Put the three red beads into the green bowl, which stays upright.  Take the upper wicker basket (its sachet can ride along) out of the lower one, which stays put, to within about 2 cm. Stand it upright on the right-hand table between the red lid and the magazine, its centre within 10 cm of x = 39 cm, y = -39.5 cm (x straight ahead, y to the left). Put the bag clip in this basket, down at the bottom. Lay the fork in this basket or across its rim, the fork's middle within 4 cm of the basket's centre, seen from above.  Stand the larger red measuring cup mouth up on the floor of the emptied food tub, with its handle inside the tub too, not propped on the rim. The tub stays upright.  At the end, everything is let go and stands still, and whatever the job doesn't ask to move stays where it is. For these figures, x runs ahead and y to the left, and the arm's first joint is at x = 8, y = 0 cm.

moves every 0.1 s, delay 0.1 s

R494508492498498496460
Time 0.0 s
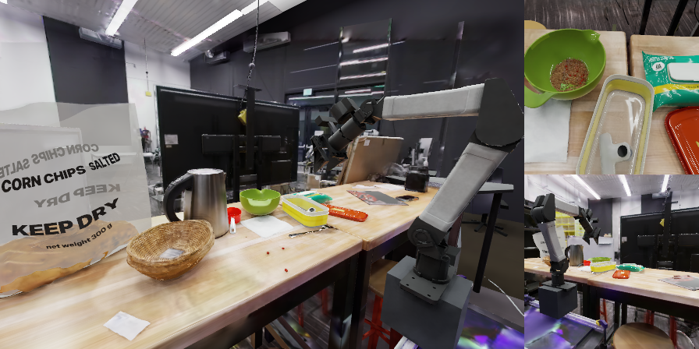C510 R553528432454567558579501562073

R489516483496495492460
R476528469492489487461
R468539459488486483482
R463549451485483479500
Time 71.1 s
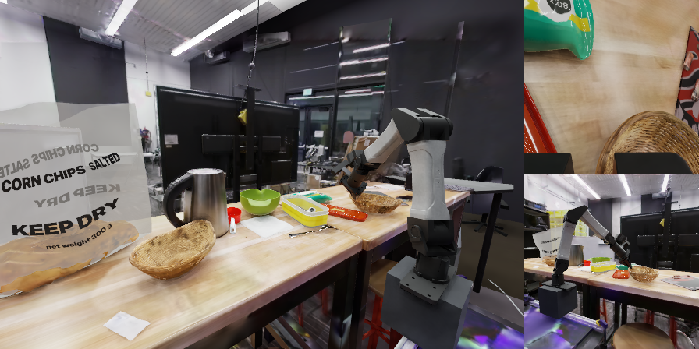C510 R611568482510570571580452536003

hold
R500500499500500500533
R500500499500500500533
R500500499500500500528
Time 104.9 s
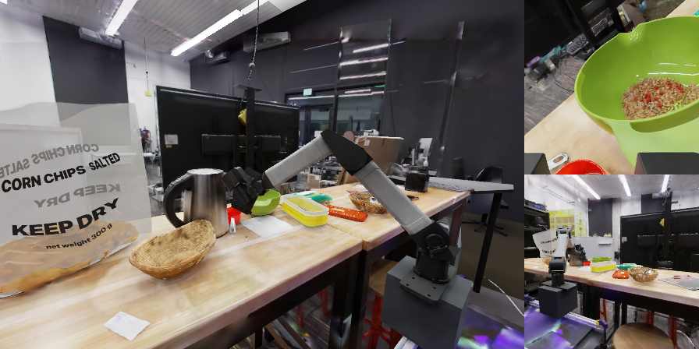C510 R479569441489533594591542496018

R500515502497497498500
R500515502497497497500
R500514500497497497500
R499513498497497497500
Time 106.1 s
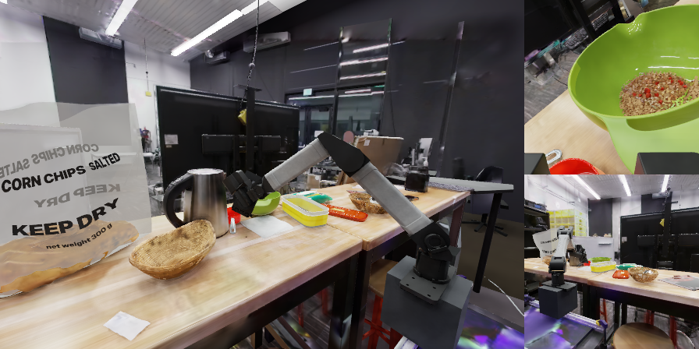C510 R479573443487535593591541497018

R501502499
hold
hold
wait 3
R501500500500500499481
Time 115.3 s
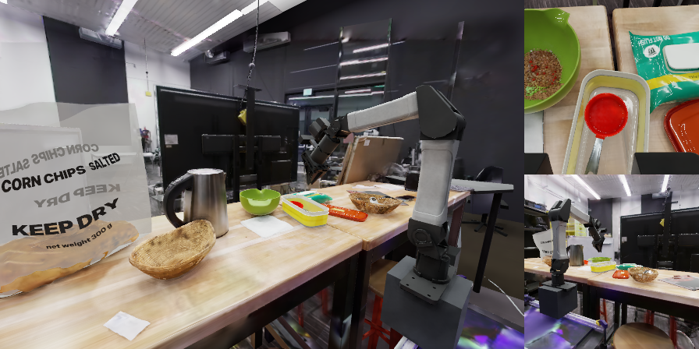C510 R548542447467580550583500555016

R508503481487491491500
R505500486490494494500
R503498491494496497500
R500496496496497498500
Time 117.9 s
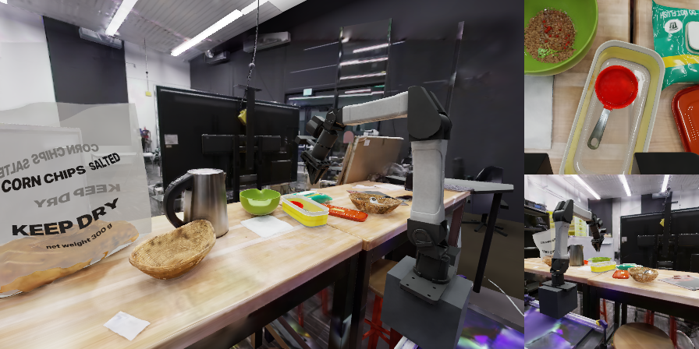C510 R550542443470588537578501562016

done
